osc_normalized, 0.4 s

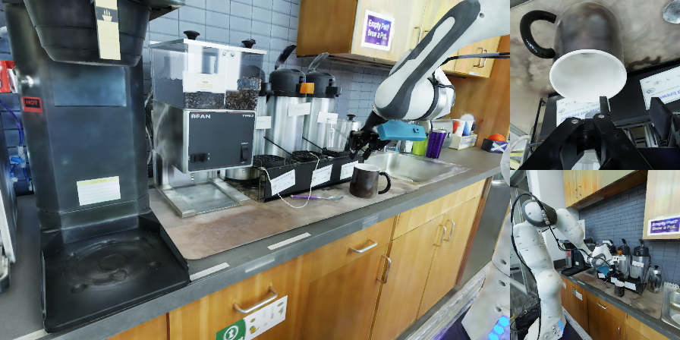R 472 -203 141, 47 -17 -87, 39 92 3, 44. Camera -32 623 345, 75 -60 -29, -61 -79 6

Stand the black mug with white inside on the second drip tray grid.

[0.039, -0.013, -0.246, 0.000, 0.000, 0.000, -0.01]
